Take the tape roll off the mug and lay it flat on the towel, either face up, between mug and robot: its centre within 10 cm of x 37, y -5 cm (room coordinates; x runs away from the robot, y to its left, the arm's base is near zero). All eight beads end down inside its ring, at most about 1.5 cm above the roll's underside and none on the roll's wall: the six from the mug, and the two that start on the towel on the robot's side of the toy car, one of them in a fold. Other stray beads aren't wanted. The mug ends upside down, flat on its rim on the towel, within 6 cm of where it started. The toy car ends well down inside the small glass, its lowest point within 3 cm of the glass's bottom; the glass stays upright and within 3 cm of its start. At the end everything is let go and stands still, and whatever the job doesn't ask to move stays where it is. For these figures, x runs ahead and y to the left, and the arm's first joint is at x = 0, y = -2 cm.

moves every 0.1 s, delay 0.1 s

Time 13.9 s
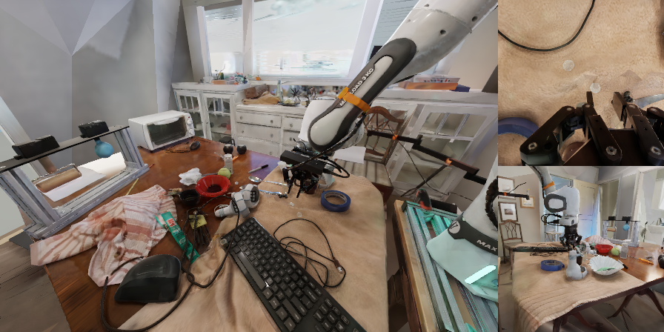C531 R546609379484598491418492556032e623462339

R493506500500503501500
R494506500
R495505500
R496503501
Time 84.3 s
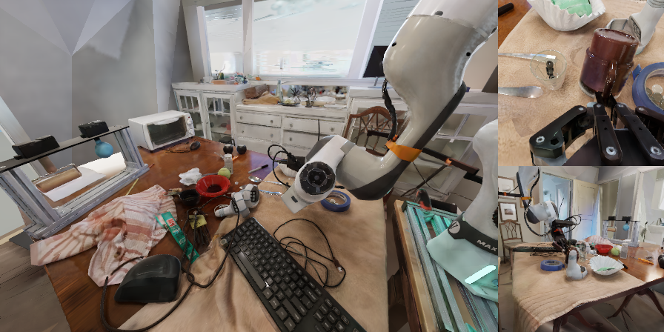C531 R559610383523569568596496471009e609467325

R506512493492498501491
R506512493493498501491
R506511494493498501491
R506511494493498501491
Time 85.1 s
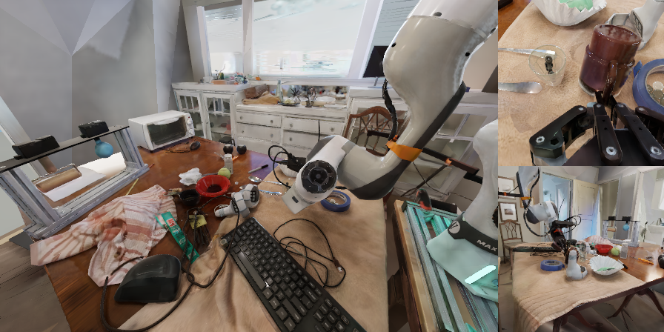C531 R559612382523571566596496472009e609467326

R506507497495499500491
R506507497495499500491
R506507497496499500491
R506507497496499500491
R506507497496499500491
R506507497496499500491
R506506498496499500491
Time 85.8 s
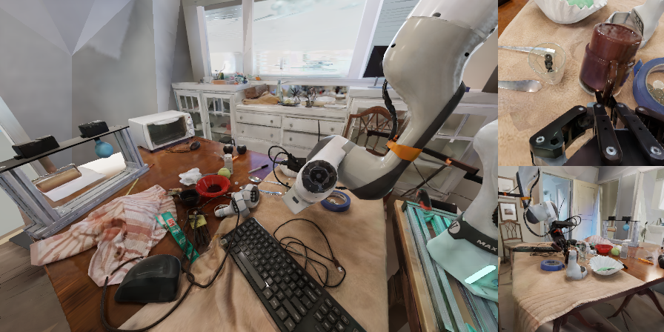C531 R559612381522572566596495473009e609467326

R506505498497500500491
R505503498
R502502497
R500500497
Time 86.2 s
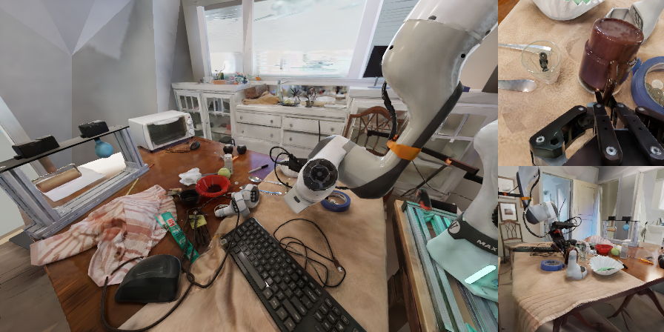C531 R561613382523574564596495472009e609467327

R499499497
R498498498
R498498498
R498498499
R498498499
R498497499
R498497499
R498498500
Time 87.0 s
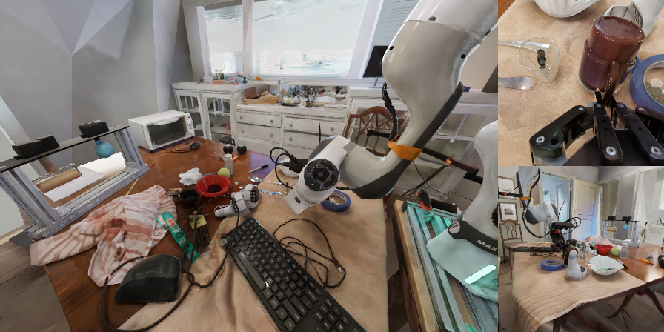C531 R561614381523574563596494473009e610467327

R498498500
R498498501
R499498501
R501496503503498499491
R504495505506496498491
R506497509510494497491
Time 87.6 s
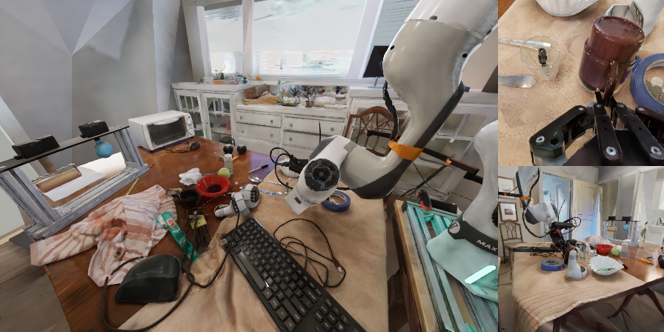C531 R561614381522574563596494474009e610467327

R509498513513494496491
R510500515514494496491
R509502517514495496491
R507504518512496497491
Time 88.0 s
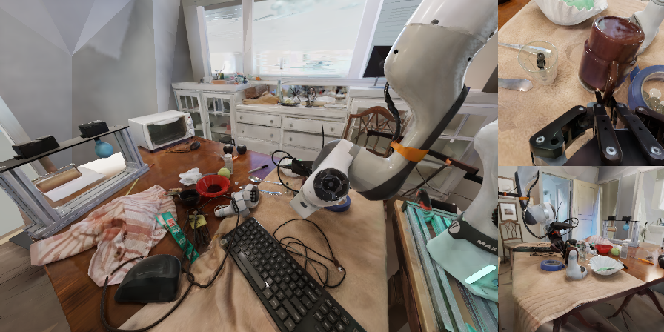C531 R563614383519568570598493480009e609467327

R505505518510497497491
R503505517509498498491
R501503514508499499491
R499504512507500499491
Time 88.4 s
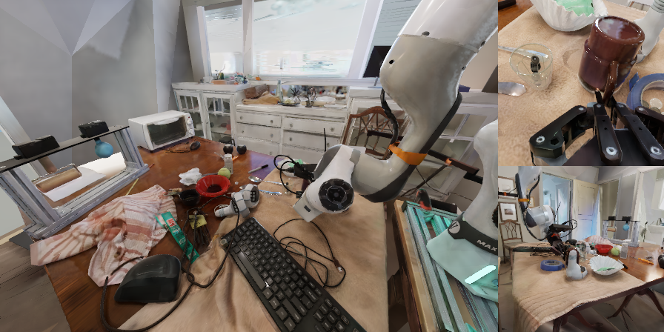C531 R566615386518564575598492483009e607468326

R498505511506500499491
R497506511506500499491
R496507511506500500491
R495505511505500500491
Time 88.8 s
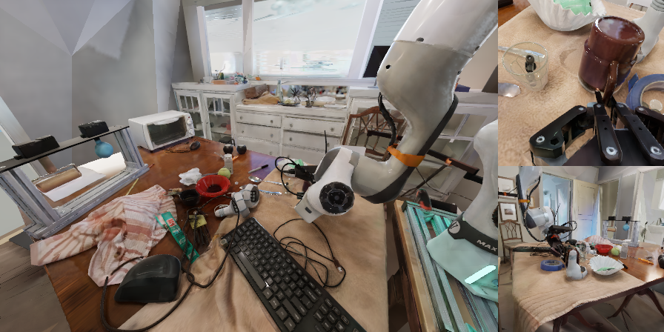C531 R567617387519563575598492483009e606469327

R495505510505500500491
R495505509505500500491
R495505509505500500491
R495504508504500500491
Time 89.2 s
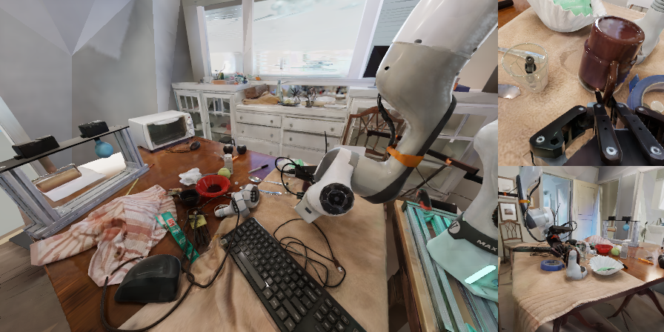C531 R567617387519563576598492483009e605470326

R495504508504500500491
R495504507504500499491
R496503505503500499491
R497502502
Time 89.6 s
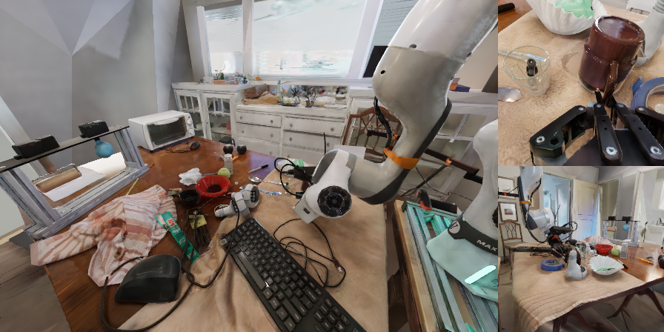C531 R566617389519560577598492482009e603471326

R499501501
hold
hold
R501500498
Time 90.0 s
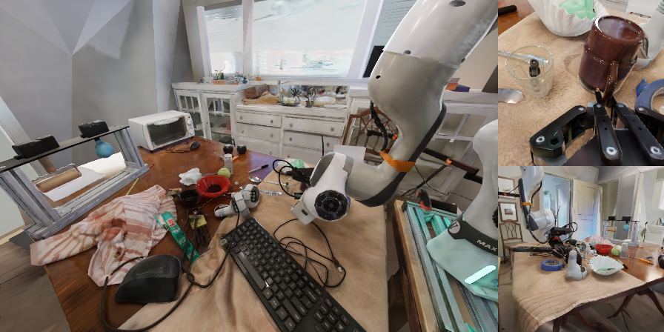C531 R565618390519559579598492482009e601472325

R501500498
R501500498
R501500498
R501500498
R501500498
R501500498
R500500499
R500500500500500500491
R500500500500500500514
R500500500500500500514
R500500500500500500514
R500499501500500500506
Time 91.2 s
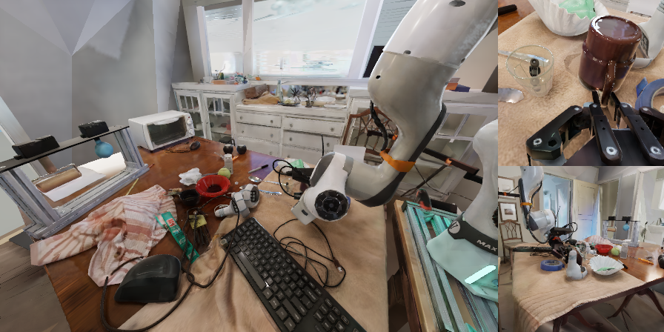C531 R565618390519559579598492482018e601472325

hold
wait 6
R498490495
R497481489
R496468480497501501500
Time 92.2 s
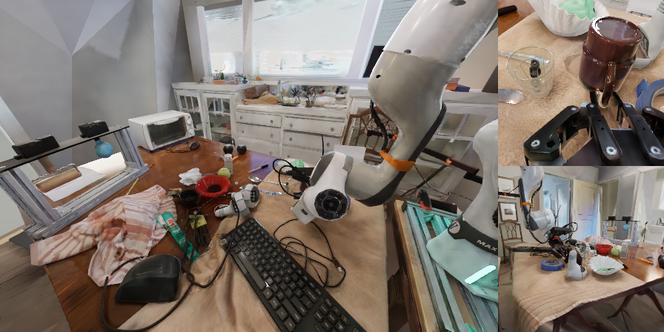C531 R565617390519559578598493482023e602471325

R497456473494502502500
R499442469489503504500
R502431468485503507500
R506428474484503507500
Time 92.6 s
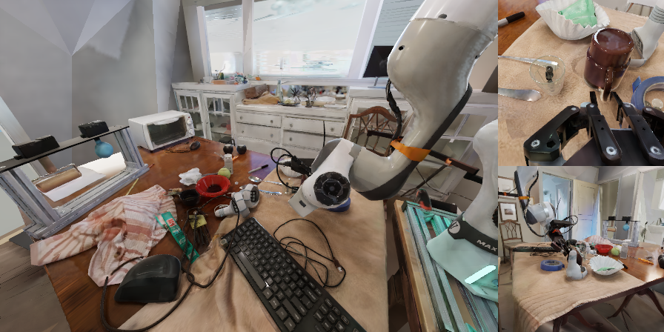C531 R561607384518565574598496480023e613465325

R509429479485503507500
R513451486489502504500
R514473490494500501500
R514492492497500498500
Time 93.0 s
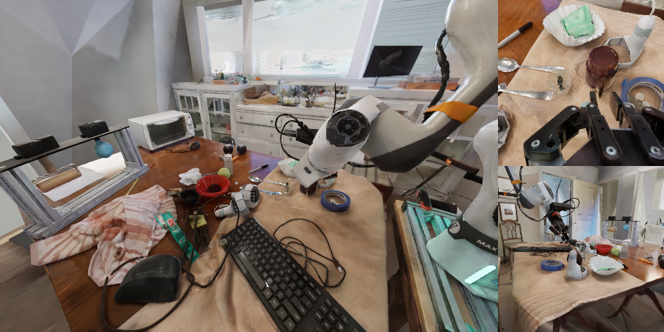C531 R559587380513575564597503477023e635457326

R512503492498500496500
R509505494498500496500
R507504495499500496500
R504502496499500497500
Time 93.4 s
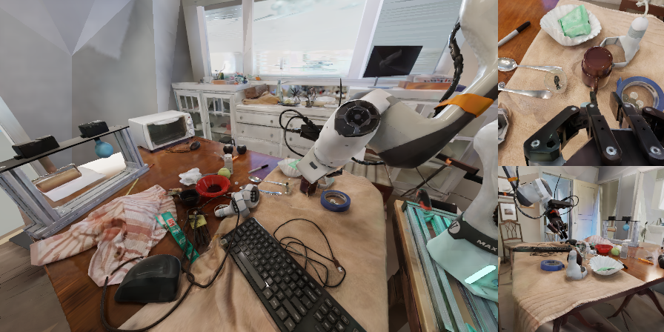C531 R562586379513577563597502477023e640456326

R502501497
hold
hold
hold
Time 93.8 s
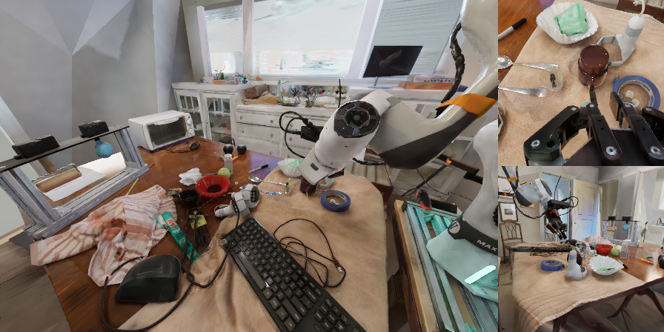C531 R563587378515577562597500477023e640456326

hold
hold
hold
hold
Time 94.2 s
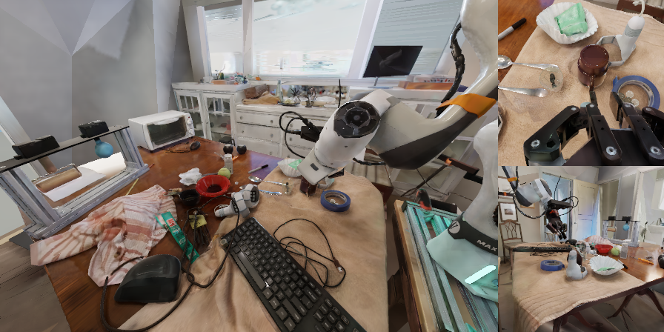C531 R563587378515577562597500477023e640456326

hold
hold
hold
hold
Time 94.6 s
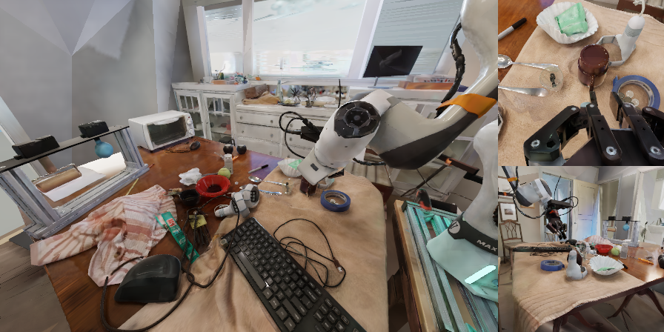C531 R563587378515577562597500477023e640456326

hold
hold
hold
hold
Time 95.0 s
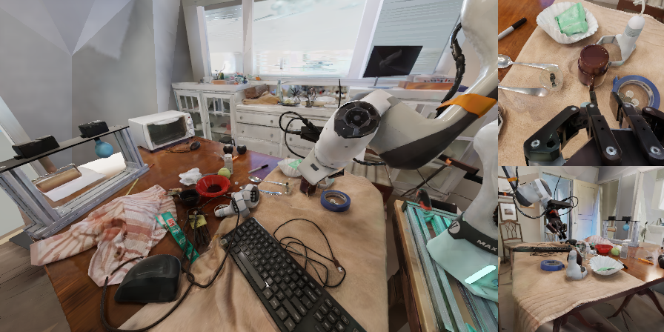C531 R563587378515577562597500477023e640456326

done
